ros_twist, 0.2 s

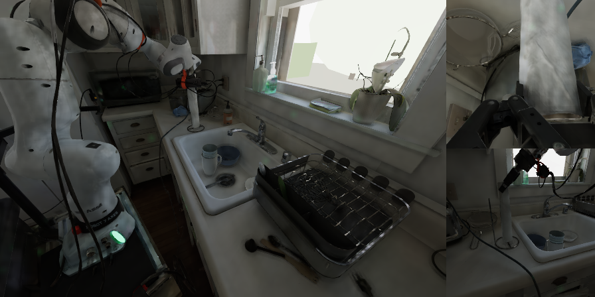R 650 374 274, 44 50 -75, -78 63 -3, 56. Camera 64 -526 501, 58 61 -54, 72 -69 0

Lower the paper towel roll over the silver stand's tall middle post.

twist: {linear: {x: 0.000, y: 0.000, z: -0.027}, angular: {x: 0.00, y: 0.00, z: 0.00}}
gripper: {position: 0.056}
